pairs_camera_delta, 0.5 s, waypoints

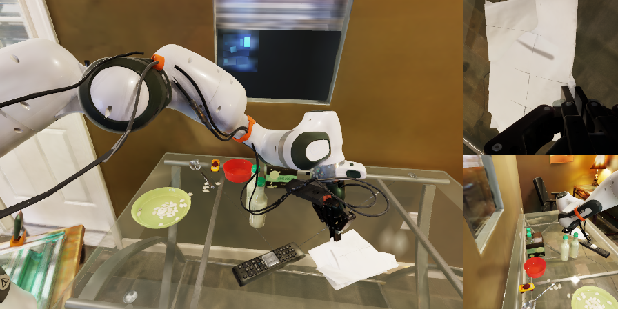R 288 224 653, 19 97 18, -38 -10 92, 9. Camera 546, 1 -87 -50

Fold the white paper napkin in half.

position x=-2 y=+2 z=+0 rotation rx=+0.3 ry=+0.1 rz=+0.2 grip=+18
